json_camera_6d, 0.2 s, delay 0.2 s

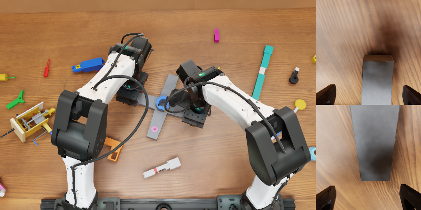R 127 32 901, 2 37 93, 35 -87 34, 71. L -83 -36 920, -2 36 93, 32 -88 35, 71. Camera 913, 0 -34 -94
{"right": {"position": [0.127, 0.032, 0.901], "rotation": [-0.936, -0.320, 0.146, 0.352, -0.870, 0.345], "gripper": 0.071}, "left": {"position": [-0.083, -0.036, 0.920], "rotation": [-0.946, -0.308, 0.098, 0.322, -0.879, 0.351], "gripper": 0.071}}

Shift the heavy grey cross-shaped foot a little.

{"right": {"position": [0.120, 0.022, 0.901], "rotation": [-0.943, -0.308, 0.123, 0.332, -0.884, 0.330], "gripper": 0.070}, "left": {"position": [-0.082, -0.042, 0.922], "rotation": [-0.950, -0.296, 0.101, 0.313, -0.885, 0.345], "gripper": 0.070}}
